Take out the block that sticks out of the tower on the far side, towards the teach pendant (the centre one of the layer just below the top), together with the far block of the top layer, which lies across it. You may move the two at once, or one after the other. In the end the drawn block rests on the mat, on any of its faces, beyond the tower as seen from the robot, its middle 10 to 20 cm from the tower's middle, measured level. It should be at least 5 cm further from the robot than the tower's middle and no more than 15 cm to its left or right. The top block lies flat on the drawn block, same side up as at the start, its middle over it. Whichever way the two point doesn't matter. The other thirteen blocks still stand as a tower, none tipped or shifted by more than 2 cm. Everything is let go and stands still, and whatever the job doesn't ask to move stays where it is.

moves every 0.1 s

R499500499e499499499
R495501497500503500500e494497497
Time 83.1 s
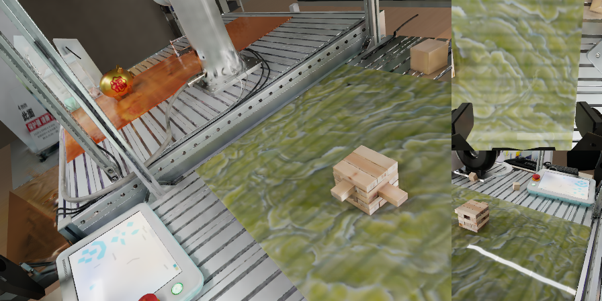C535 R571533375503600501585497552085e670447435

R489501493500507500500e488494493
R482503488500513500500e479490488
R473506483500517500500e468485482
R466510478501522499500e457482476
R459515474501525499500e448481470
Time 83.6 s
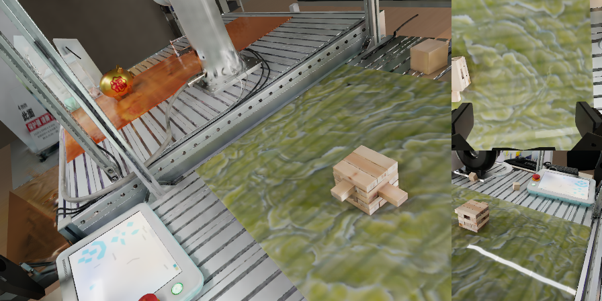C535 R566533372501600500592499539085e666445433

R454520471501528498500e440481466
R449525468501531498500e433483462
R446530465501534498500e428487459
R443535463501535498500e424492456
R442541462501537498500e422498455
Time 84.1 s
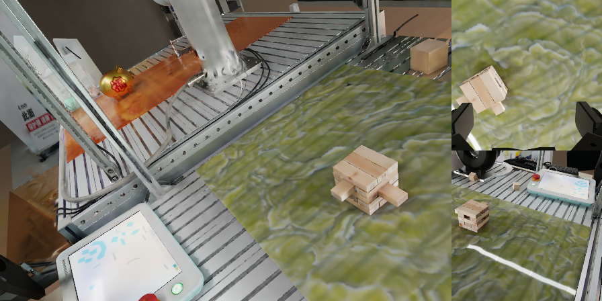C535 R547541361500600499600500497085e645440420

R442547461501537498500e420504454
R442552462501538498500e421511453
R444557463502538499500e422517453
R446561465502538499500e425523454
R449563467502536499500e429528456
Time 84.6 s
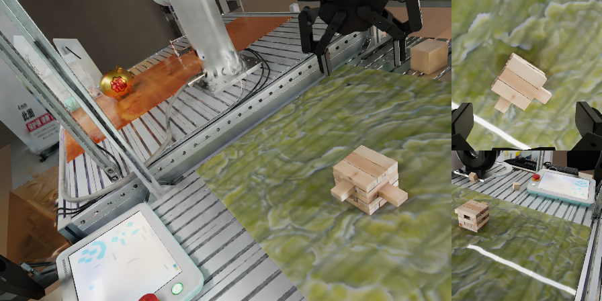C535 R529559348501600499588499452085e620443405

R453564470501534500500e434532459
R457564473501532500500e440534462
R462562476501530500500e446536466
R467558479501528500500e453535469
R471552482501525501500e460534473
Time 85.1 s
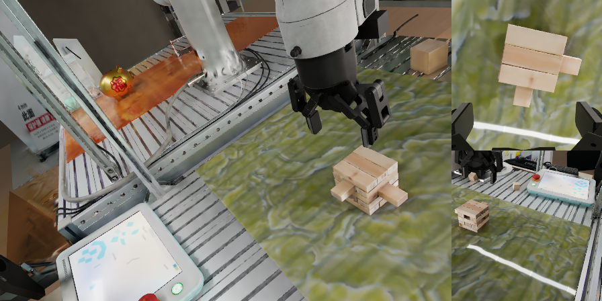C535 R517580340501600499563498423085e602453394

R476545485501521501500e467530478
R481536488501516501500e475525482
R485525492501511501500e482519487
R489515494501507501500e489512491
R492508496501504501500
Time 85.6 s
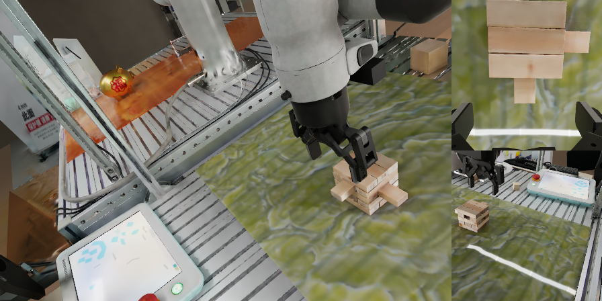C535 R513590337501600499550498414085e594460389

R493505498501503501500
R495504499
R496505499
R497505500
R497505500
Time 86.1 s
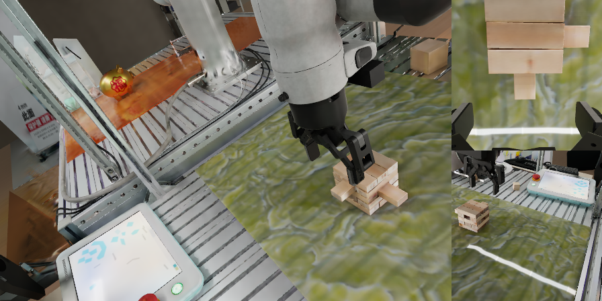C535 R512590337501600499549499413085e594460389

R498504500
R498503500
hold
hold
hold
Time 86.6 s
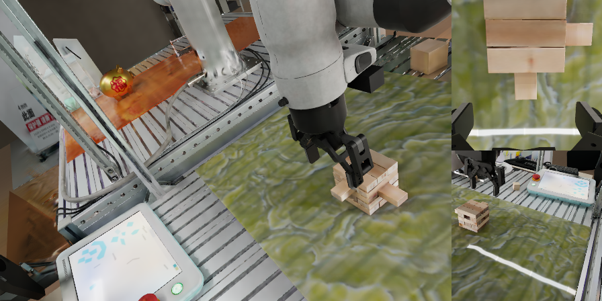C535 R511591337501600500548499412085e593461388

hold
hold
hold
R501505500500499500460
R502511500500499500460
R502518500500499500463
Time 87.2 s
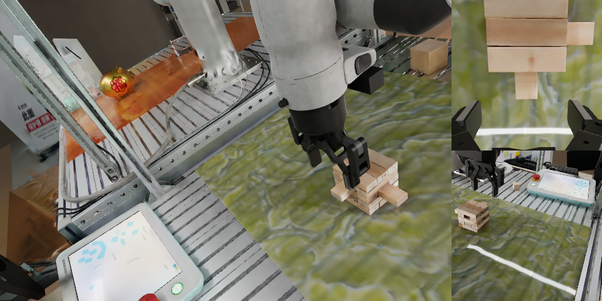C535 R511592337500600500549500413067e592462388

R503522500500499500473
R503520500500499500482
R503518500500500500492
R502514500
R502512500
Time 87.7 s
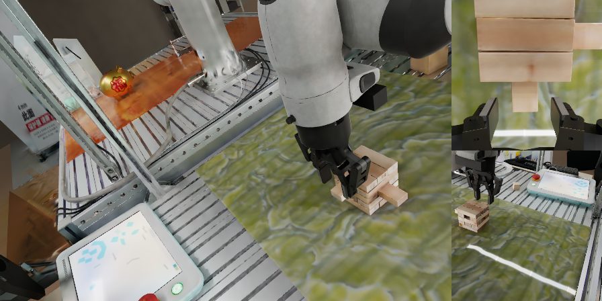C535 R512599337500600500549500413045e590464386

R502510500
R502509501
R502510501
R502508501
R503507502
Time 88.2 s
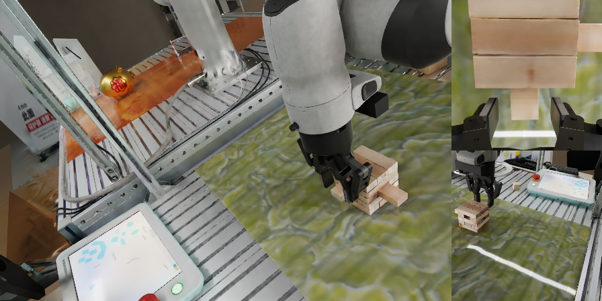C535 R512602337500600500549500413045e589466385

R503505502
R503503501
R503501501
R502501501
R502501501
R502501502
R502501502
R503501502
R502500502
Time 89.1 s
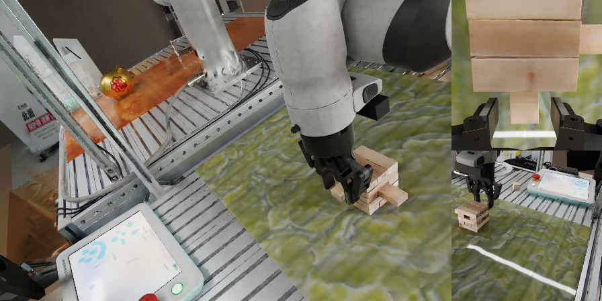C535 R512603337500600500549500413045e589466385

R502500501
hold
hold
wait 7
R501498500500500500460
R501498500500500500460
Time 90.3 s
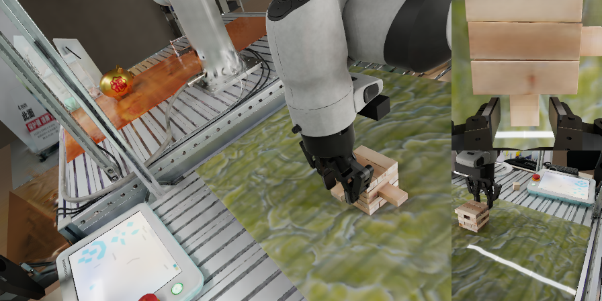C535 R513604337500600500549500413037e589466385

R501499500500500500460
R501499500500500500468
R501500500500500500477
R501500500500500500478
R500500500500500500478
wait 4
R500498500
R500497500499500501490
R500495500498500503490
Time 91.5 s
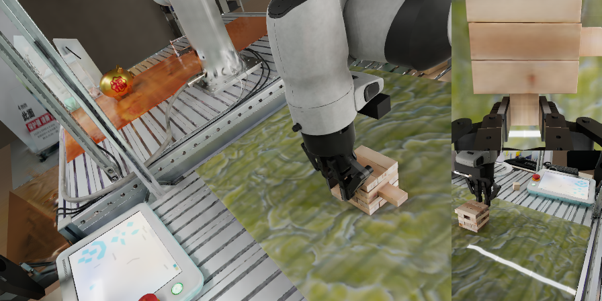C535 R513603337500600500549500413022e589466385

R500494500497500505490
R501493501496500508490
R501492501495500510490
R502492502494499512490
R503492503494499512490
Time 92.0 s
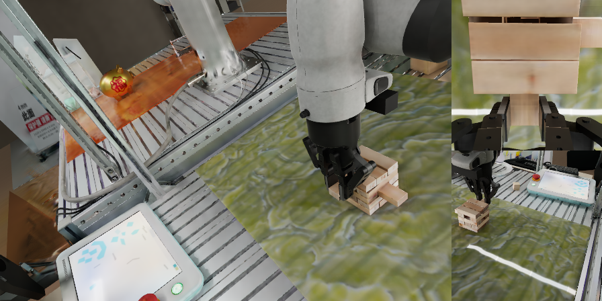C535 R512601336489599493549499413022e591463386

R503493504494500511490
R503495504495500510490
R502497504497500506490
R501500503499500503490
R499501502
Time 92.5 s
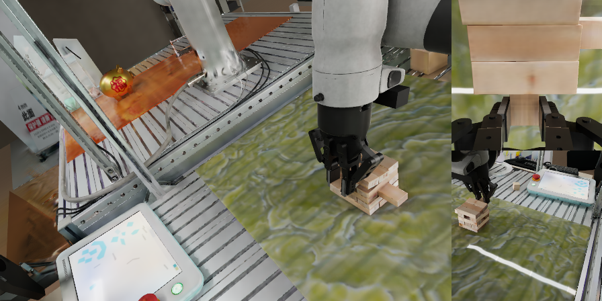C535 R513599336478597487549499413022e594461387

R498502501
R495502500
R493502499
R490502497
R486502495
R486502495
R485503494
R484504494
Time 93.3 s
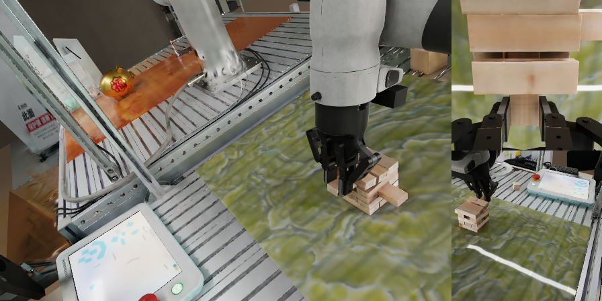C535 R511598335477596486549499413022e593461387

R483505493
R485507494
R486507495
R486507495
R487507496
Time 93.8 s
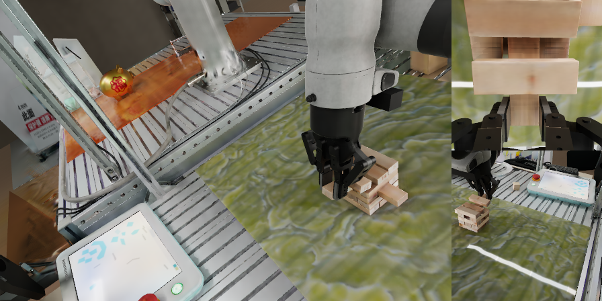C535 R509598334476596485549499413022e593462387

R489507497
R491507498
R492507499502500498490
R492507499502500498490
R492507499502500498490
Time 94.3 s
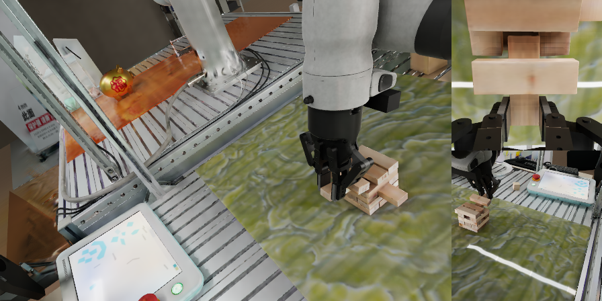C535 R508598334477596486549499413022e592462386

R492507499
R494505499
R497503499
hold
hold
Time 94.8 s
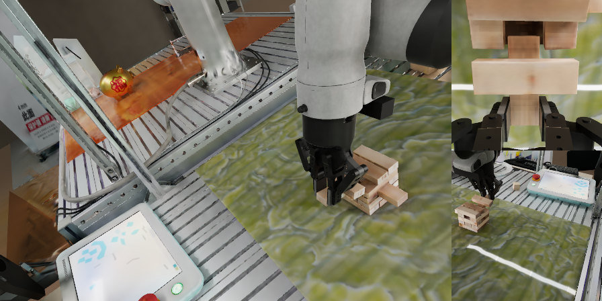C535 R506599333478597487549500413023e591464386

hold
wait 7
R497500498502500497490
R493500496503500495490
R484503491505500491490
R475506486506500489490
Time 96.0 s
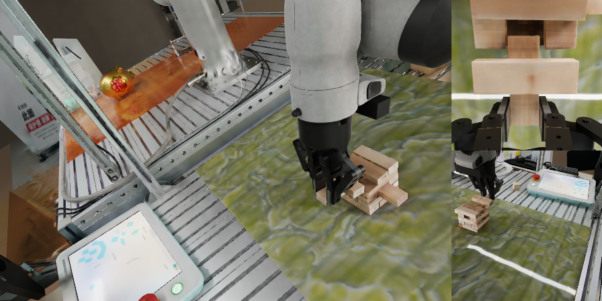C535 R505599333484598491549500413023e590465385

R468515481506499488490
R465522478506499488490
R472523480504499491490
R475526481502498493490
R480526483501498495490
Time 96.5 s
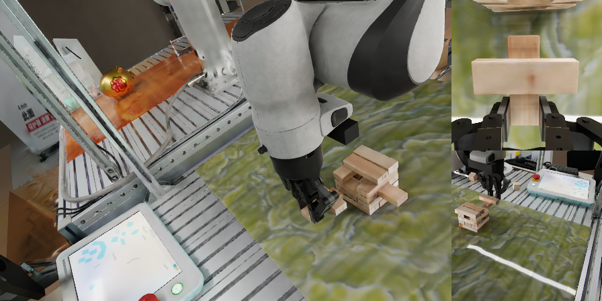C535 R497604330496600499548501412023e583475381

R482523484500498496490
R486517486499498497490
R488514487
R491512488
R492511489
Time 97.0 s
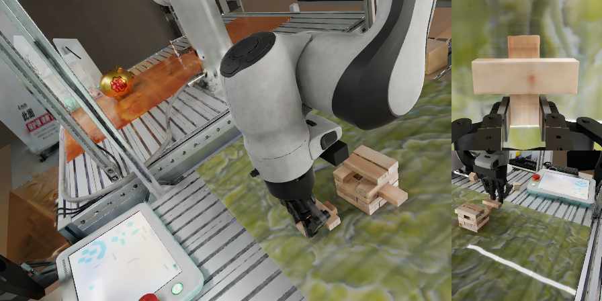C535 R493610328498600500547501412023e579483379

R494510489
R495510490498498499490
R497511490498498499490
R497508491498498499490
R497506491498498499490
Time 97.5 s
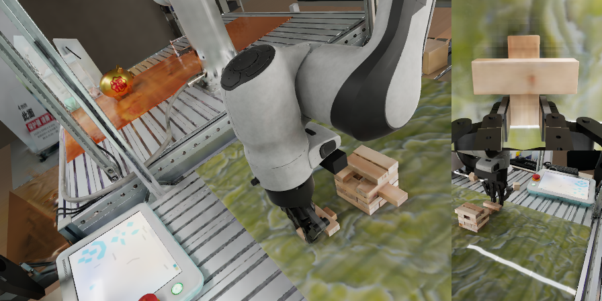C535 R493613328498600501547501412023e578486379

R497505491498498500490
R498503491498498500490
R498503491498498500490
R498502491498498500490
R498502491498498500490
R498502491498498500490
R498502491498498500490
R498502492
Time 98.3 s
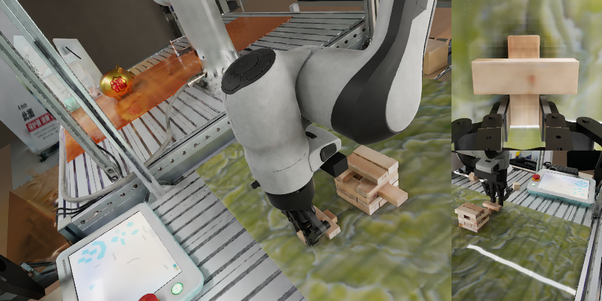C535 R493614327498600500548501412023e577486378

R498502495
R498501497
hold
hold
hold
